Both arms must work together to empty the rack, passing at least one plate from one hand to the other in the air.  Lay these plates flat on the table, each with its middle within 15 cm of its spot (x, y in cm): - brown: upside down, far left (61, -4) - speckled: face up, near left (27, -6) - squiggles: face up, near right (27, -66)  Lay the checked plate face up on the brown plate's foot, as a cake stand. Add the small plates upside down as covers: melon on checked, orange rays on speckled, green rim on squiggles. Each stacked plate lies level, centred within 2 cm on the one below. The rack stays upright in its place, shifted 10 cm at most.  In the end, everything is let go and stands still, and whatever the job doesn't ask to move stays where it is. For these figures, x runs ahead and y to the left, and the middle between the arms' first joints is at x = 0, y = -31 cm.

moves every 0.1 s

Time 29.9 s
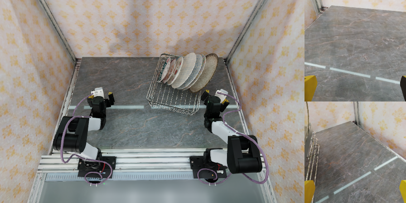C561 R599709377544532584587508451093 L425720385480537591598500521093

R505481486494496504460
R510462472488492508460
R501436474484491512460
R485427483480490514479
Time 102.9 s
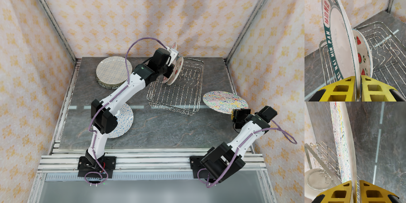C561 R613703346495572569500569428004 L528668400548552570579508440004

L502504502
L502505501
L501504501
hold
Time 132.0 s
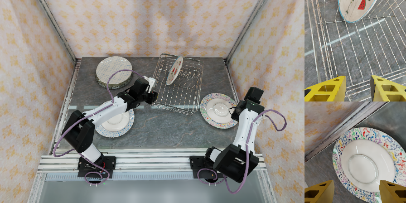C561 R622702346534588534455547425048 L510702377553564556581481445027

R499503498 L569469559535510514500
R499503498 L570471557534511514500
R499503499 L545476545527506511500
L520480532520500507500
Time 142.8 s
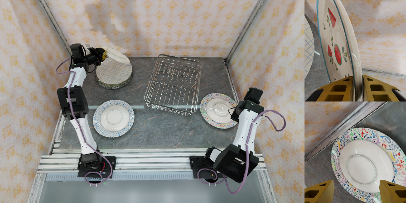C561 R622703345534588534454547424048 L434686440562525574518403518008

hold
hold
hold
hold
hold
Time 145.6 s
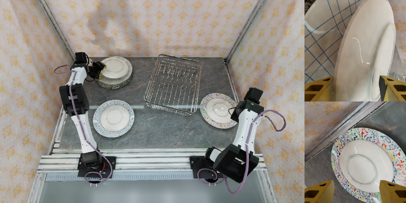C561 R622703345534588534454547424048 L423721433541570558551429549046

L505512493494501500500
L504509494495501500500
L503504496497501500512
L501497497498501500512
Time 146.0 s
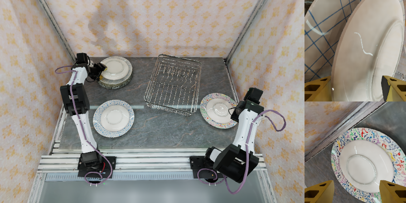C561 R622703345534588534454547424048 L424724431541573554552432552054

L497495495500500500507
L492496492
L488497488
L485498484
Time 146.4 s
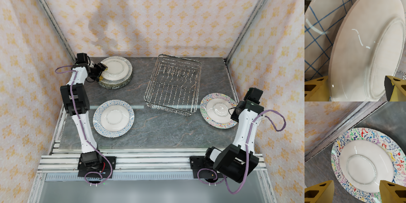C561 R622703345534588534454547424048 L424725430541574553553433552058

L482495481
L478491480
L477474479
L479456479
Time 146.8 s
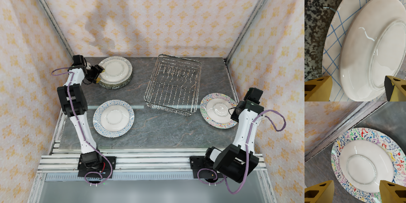C561 R622703345534588534454547424048 L419724426540575553554434552058

L482443476
L485433476
L490445481502501497500
L495464483501501497500
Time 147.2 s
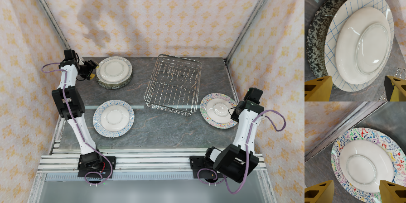C561 R622703345534588534454547424048 L414710424539573555555433550058

L499483484498500496500
L500491486498500496500
L499489488499500496500
L499488490500500497500
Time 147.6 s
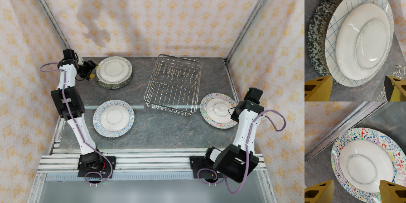C561 R622703345534588534454547424048 L414709422541574553554433551058

L499489491
L499490494
L500495496
L501503497
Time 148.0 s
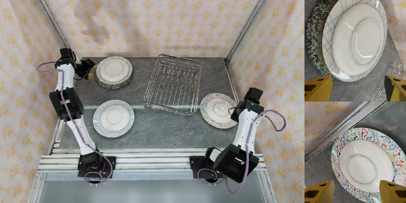C561 R622703345534588534454547424048 L414705420542572555553431550058

L501508497
L500507498
L499504500
L499501501
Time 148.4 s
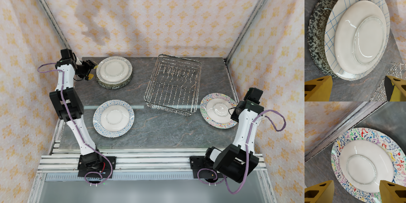C561 R622703345534588534454547424048 L414706420542573554553432551058

L499501501
L499501501
L499501501
L499501501
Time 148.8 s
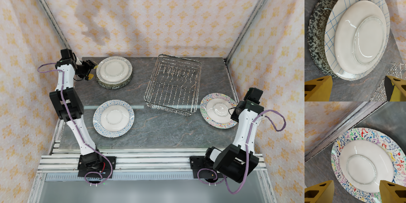C561 R622703345534588534454547424048 L414706420542573554553432551058

hold
hold
hold
hold
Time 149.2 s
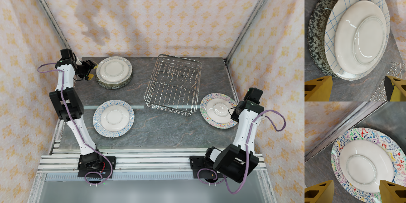C561 R622703345534588534454547424048 L414706420542573554553432551058

hold
hold
hold
hold
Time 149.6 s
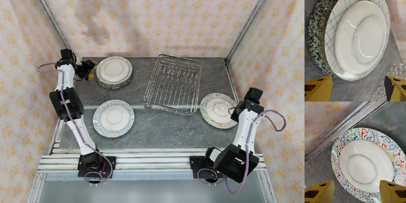C561 R622703345534588534454547424048 L414706420542573554553432551058

done
